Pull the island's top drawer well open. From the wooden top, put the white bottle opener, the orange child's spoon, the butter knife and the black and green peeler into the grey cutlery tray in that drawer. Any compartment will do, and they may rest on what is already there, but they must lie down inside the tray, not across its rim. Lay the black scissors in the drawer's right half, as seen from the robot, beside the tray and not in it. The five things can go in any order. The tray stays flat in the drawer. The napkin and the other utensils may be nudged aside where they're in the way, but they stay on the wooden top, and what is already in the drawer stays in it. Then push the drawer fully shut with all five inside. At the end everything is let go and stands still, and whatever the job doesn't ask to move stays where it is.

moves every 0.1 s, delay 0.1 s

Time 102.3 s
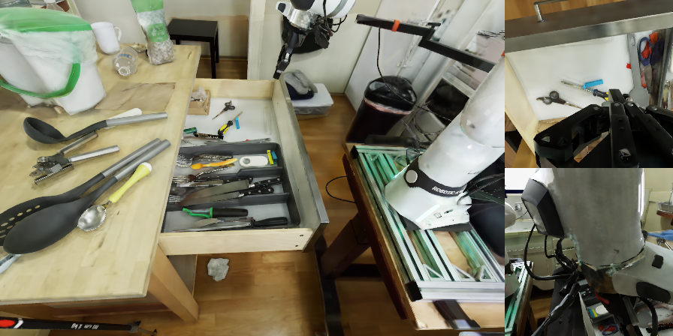C548 R527595439474596498493496400000e604472360

R589499439505495495500
R578516447505495495500
R567532454505495495500
R546556470505495495500
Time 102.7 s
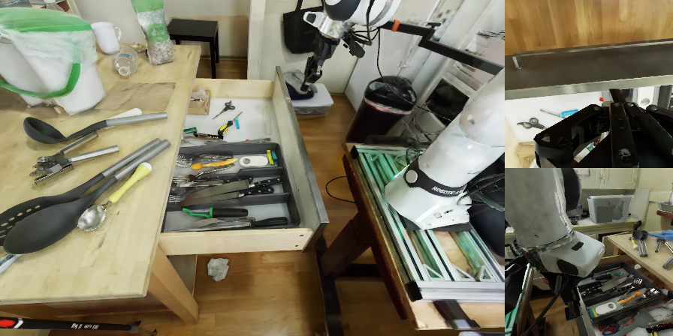C548 R548599423479598497498496400000e614469348

R529575484504495495500
R514585495504495495500
R504591502503495495500
R499586507503497496500
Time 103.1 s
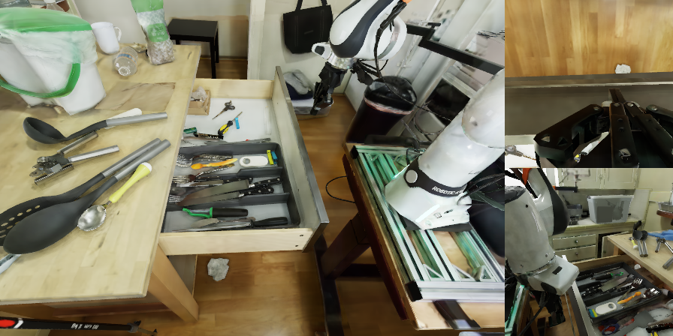C548 R555619416482598497505498400000e609471354

R496579511503499496500
R493561513503500497500
R493545514503500498500
R496526515504501499500
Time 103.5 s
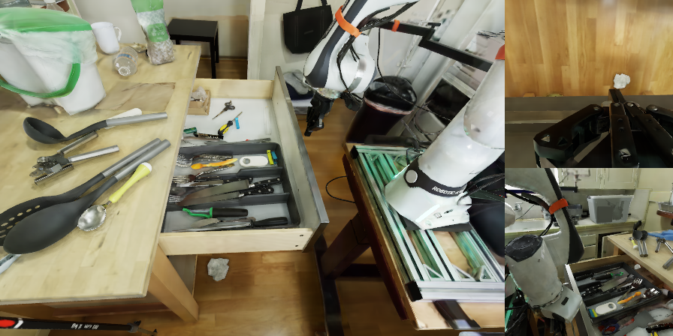C548 R554640415485599495507496400000e593477369

R499511515504502500500
R501502514504502500500
R501498512504502500500
R502497510504501500500
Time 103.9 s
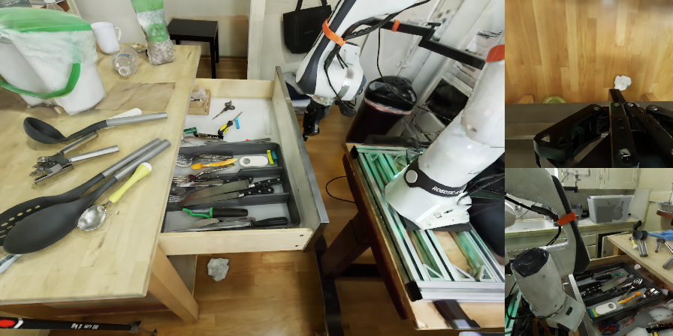C548 R553643416485599495507496400000e589481374

R502497509504501499500
R503498507504501499500
R502498505
R502499502
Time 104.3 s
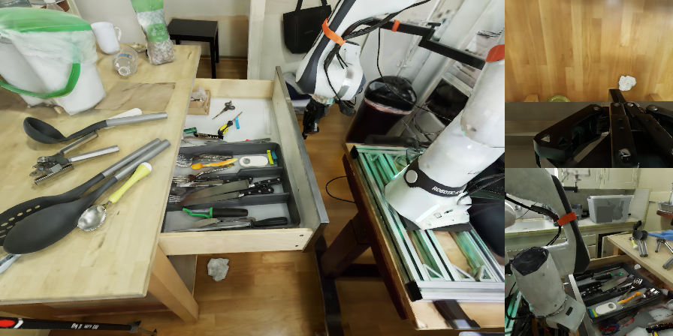C548 R553642419485599499506500400000e589481374

hold
R502500498
R502500497
R501500497
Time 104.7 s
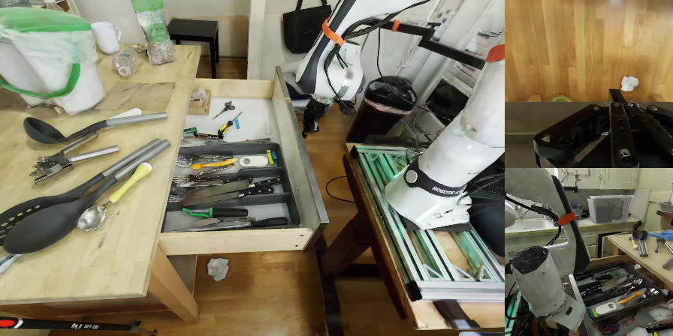C548 R553643419486599499506500400000e589481374

R501500498
hold
hold
hold
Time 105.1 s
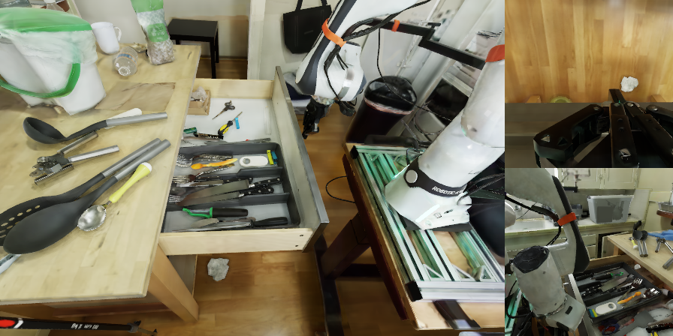C548 R553643418486599499506500400000e589481374

hold
hold
R496499501
R492499500
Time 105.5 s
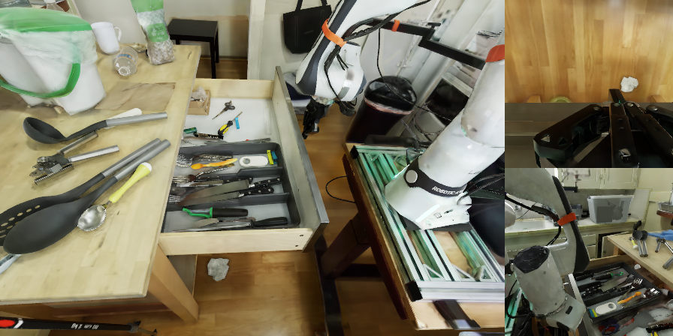C548 R553643418486599499506500400000e589481374

R486499499
R482499499
R478500500
R477500502
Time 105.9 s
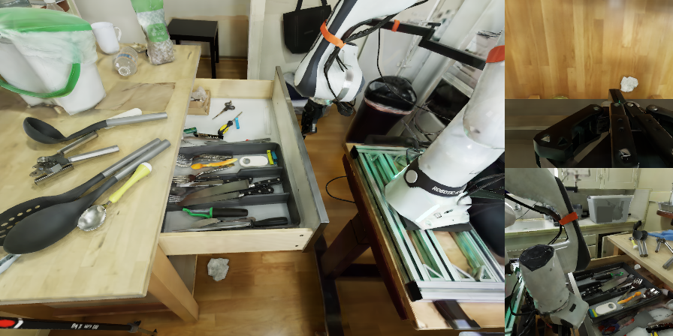C548 R549642417487599500506501400000e587481373

R472503502499500502500
R466506502499500503500
R451509501498500506500
R438511499498500509500
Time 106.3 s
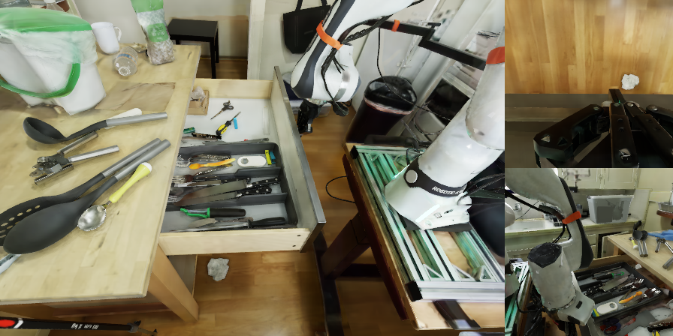C548 R544643417485599500506501400000e585483373

R425509498498501511500
R418508498498500511500
R415506498498500511500
R415506498498500511500
